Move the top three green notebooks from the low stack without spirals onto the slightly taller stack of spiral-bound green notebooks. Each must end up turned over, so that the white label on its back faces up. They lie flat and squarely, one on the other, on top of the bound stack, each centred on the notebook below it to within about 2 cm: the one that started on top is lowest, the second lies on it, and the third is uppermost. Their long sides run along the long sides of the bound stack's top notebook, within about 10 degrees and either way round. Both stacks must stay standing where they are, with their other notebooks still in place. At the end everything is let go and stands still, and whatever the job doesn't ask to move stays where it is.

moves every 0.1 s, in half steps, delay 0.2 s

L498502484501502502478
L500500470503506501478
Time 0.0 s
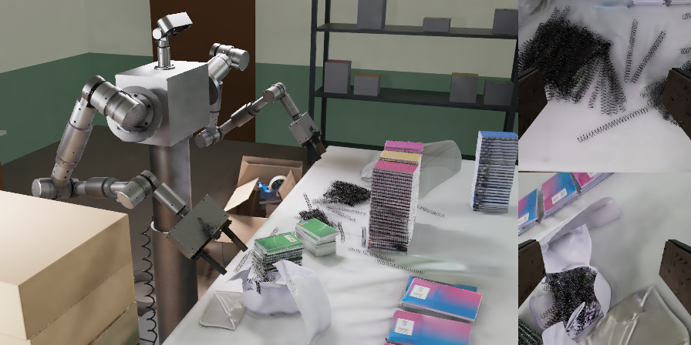C520 R482679587573563473440540431078e355656658 L559678798554582483468501405078e452669841

L501500451503510501493
L498502437503512503500
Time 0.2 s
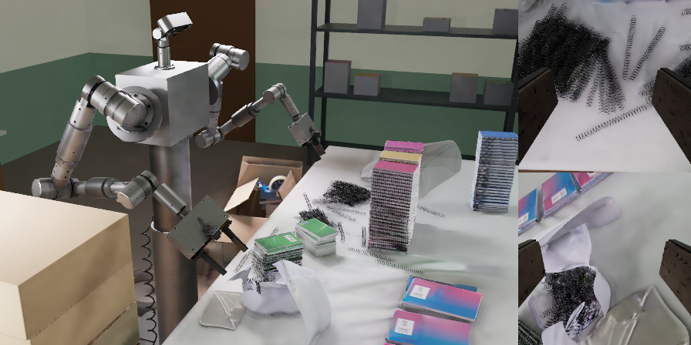C520 R482679587573563473440540431078e355656658 L558678794553583482466502406058e454670840

L498504411504516505500
L499506392505520507500
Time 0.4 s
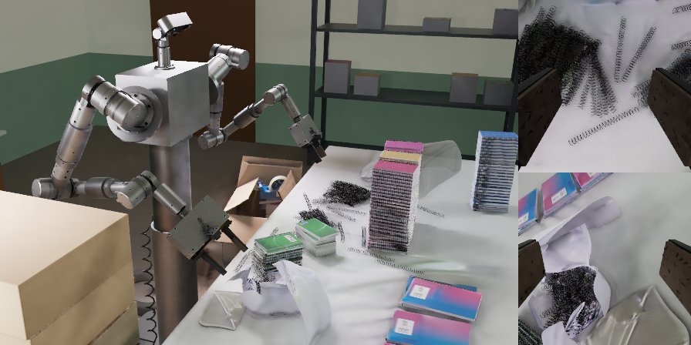C520 R482679587573563473440540431078e355656658 L558679788550584481462503408057e458671838

L500504383505522507500
L497504382505522507500
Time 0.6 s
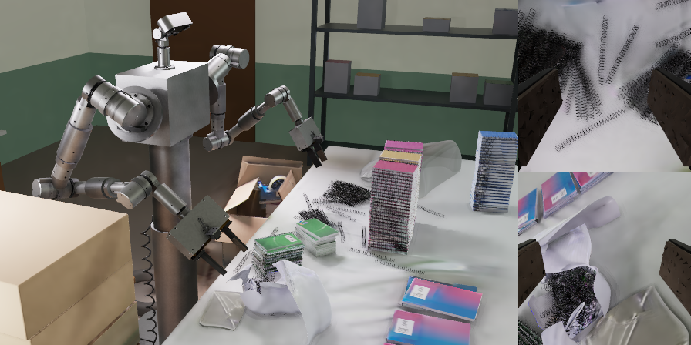C520 R482679587573563473440540431078e355656658 L558681777547586480455504411057e465672834

L497504380505522507500
L497504380505522509500
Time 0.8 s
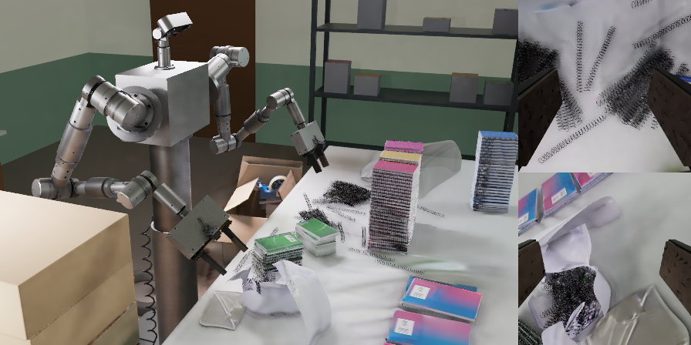C520 R482679587573563473440540431078e355656658 L557682765542588479448504415057e473673827

L496502378505522509500
L498502377505522507500
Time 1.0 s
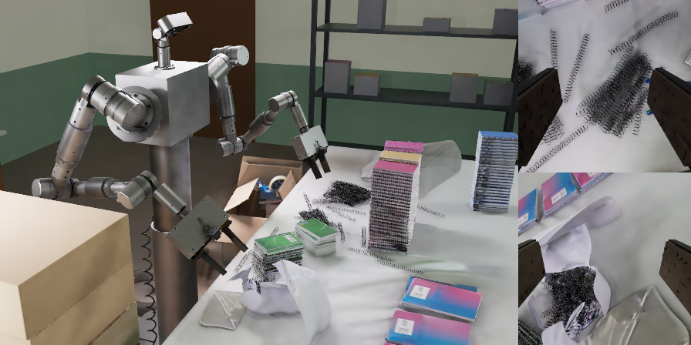C520 R482679587573563473440540431078e355656658 L557683752537590478441504420057e481673819

L497504380505522507500
L495506381505522507500
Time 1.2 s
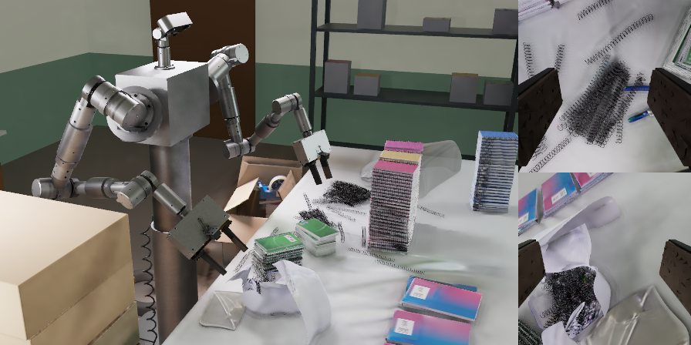C520 R482679587573563473440540431078e355656658 L556685739532592477435504425057e487672811

L496502378505522507500e565470432
L499502379505522507500e569462432
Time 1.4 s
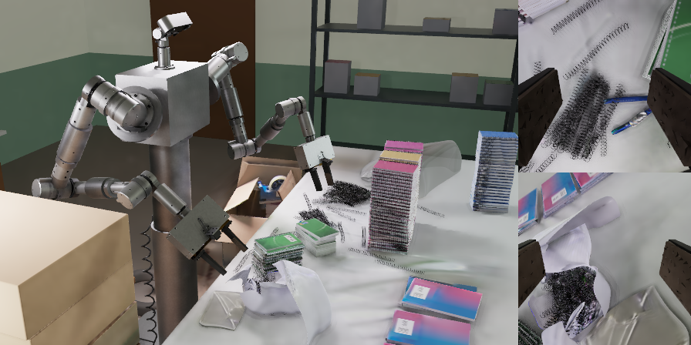C520 R482679587573563473440540431078e355656658 L555686724526594477427503431057e495669802

L499502379505522507500
L494502379505522507500
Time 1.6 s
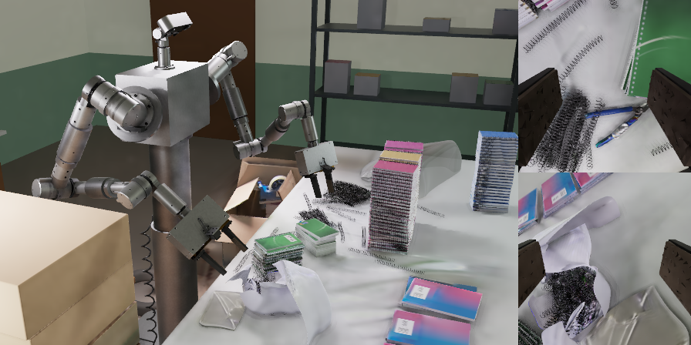C520 R482679587573563473440540431078e355656658 L555687714523595477423503436057e500666796

L493498400502518506500
L496496418502516506500e540458453
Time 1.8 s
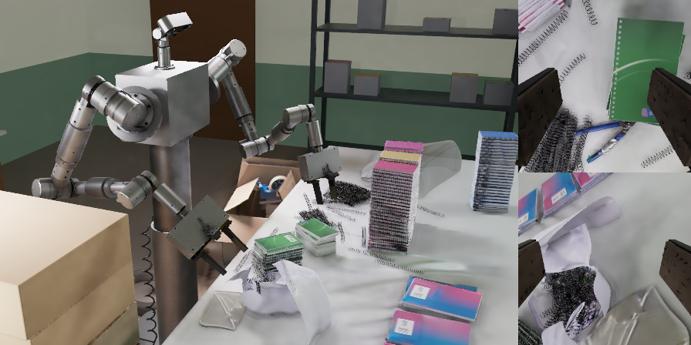C520 R482679587573563473440540431078e355656658 L555689702518596478419502442057e505661789

L497496439501512504500e537464467
L499498456501508502500
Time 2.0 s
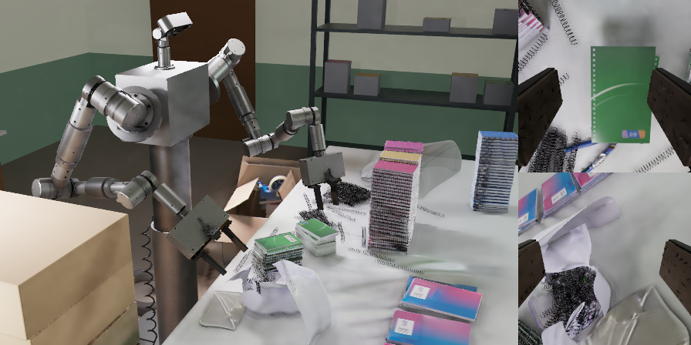C520 R482679587573563473440540431078e355656658 L554689693514597478415500447057e509657783

L497496475
L497496491
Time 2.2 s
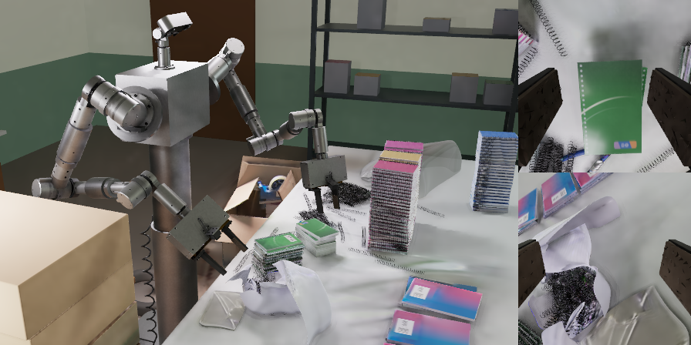C520 R482679587573563473440540431078e355656658 L555689689513597479414501449057e512654781

L497496497
L497498497
